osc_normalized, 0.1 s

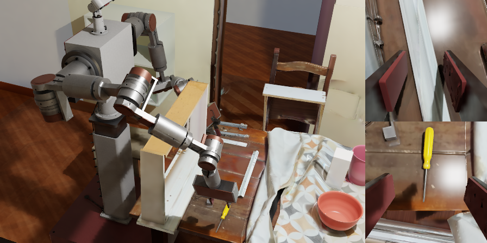R 653 -342 131, 9 38 -92, 100 -4 9, 60. L 485 214 23, 50 -16 -85, -21 -98 5, 33. Camera 906 -1477 1296, -28 78 -56, 94 34 0

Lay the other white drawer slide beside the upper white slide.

[0.000, 0.000, 0.000, 0.000, 0.000, 0.000, -0.41, 0.002, 0.018, -0.004, 0.002, 0.000, 0.077, 0.26]
